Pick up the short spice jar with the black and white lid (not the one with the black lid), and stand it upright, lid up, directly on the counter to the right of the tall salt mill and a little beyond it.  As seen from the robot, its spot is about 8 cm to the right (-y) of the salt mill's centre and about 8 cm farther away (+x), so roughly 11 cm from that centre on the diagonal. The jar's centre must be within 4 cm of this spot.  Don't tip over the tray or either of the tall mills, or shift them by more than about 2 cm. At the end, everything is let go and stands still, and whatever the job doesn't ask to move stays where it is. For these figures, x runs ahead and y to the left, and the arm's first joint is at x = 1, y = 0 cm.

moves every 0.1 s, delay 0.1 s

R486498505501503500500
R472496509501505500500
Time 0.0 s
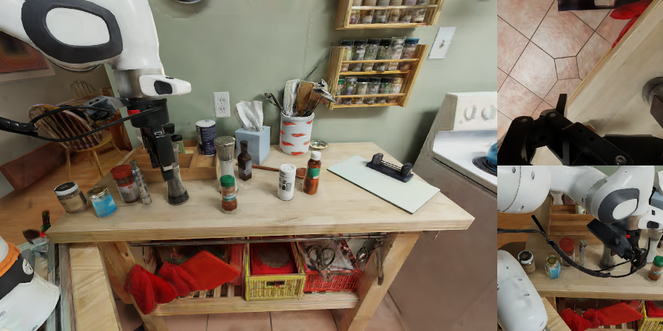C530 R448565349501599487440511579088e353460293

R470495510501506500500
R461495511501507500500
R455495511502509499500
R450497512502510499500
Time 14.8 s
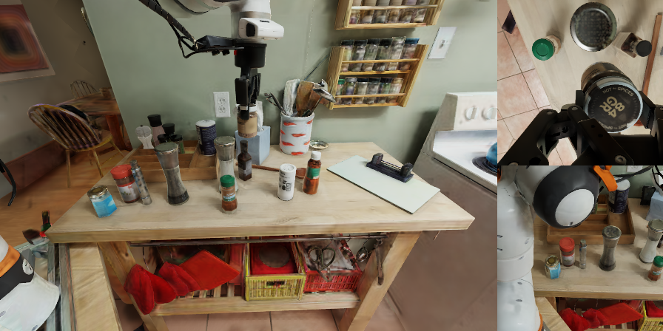C530 R500545387495600500530501595057e403463322

R524535502
R521537503
R518535503
R514541502
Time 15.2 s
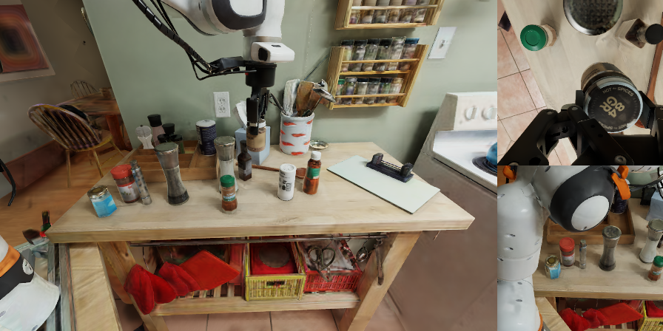C530 R505555387494600501530501595057e409466323

R511545501
R509543501
R507545501
R506546501
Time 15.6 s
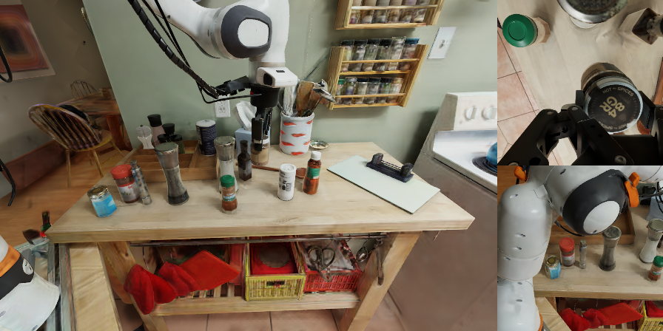C530 R507568387494600501530501595057e413468324

R505537501
R504537501
R504535502
R503528502
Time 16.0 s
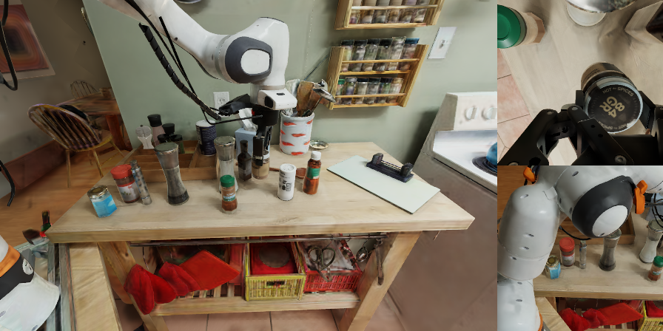C530 R507578387494600501530501595057e416470325

R503526502
R503523501
R503521501
R503515501
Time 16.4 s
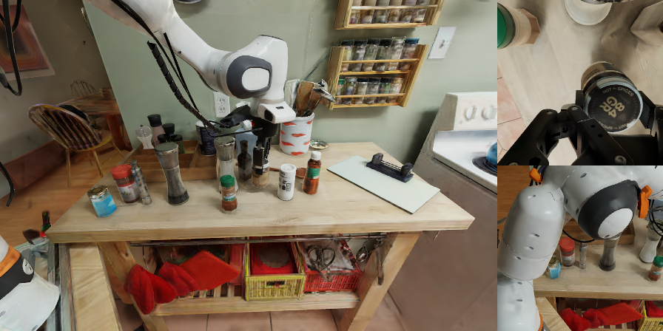C530 R507586387494600501529501596057e419472326

R503514501
R503512502
R503512502
R503513502
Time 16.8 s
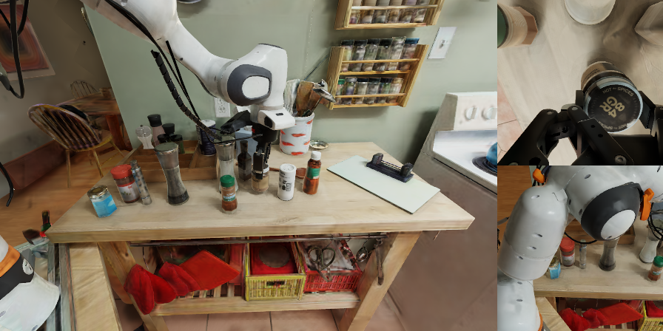C530 R507590387494600501529501596057e420473327

R503510501
R503510501
R503510501
R503509501
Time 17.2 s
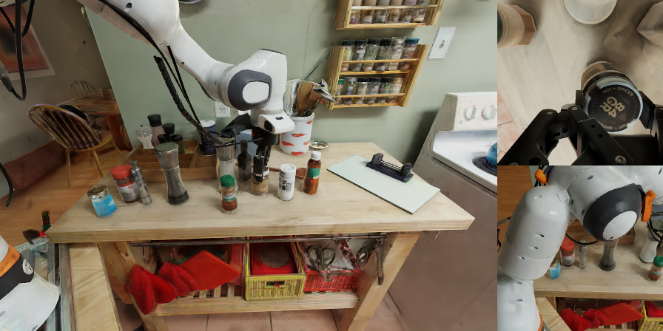C530 R507592387494600501529501596057e421474327

R503507502
R503505502
R503503502
R503503501
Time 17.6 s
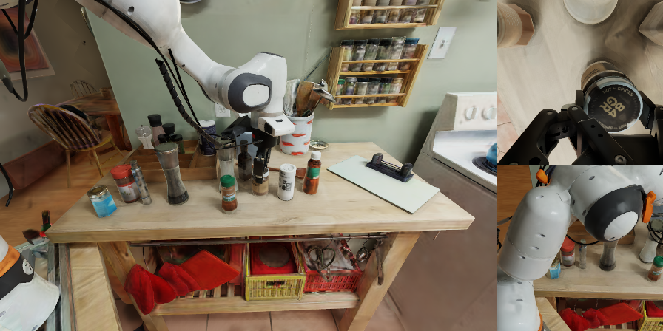C530 R508593387494600501529501596057e421475327

R503503501
R503503501
R502502501
hold
hold
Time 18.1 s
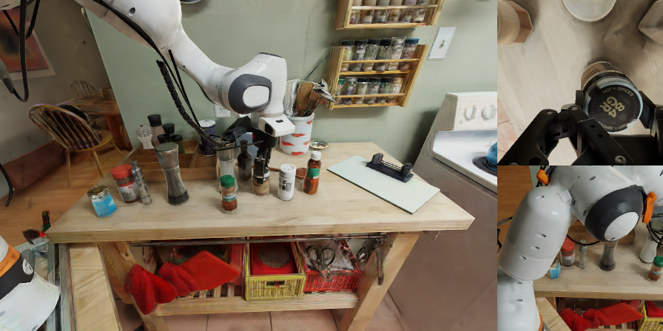C530 R508593387495600501528500596057e422475327

hold
R500501500500500500531
R500500500500500500531
R500500500500500500531
R500499500500500500523
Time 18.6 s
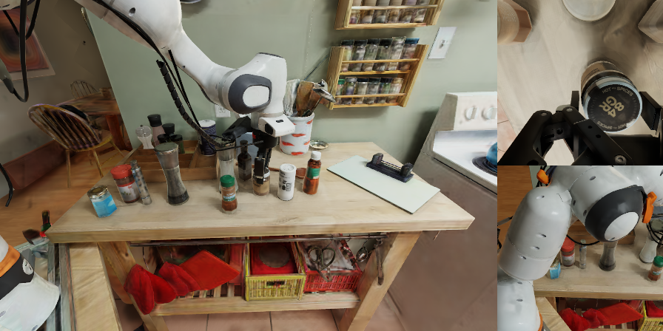C530 R508593387495600501528500596074e422475327

R500486500500500501513
R500473500
R499454500
R496439499
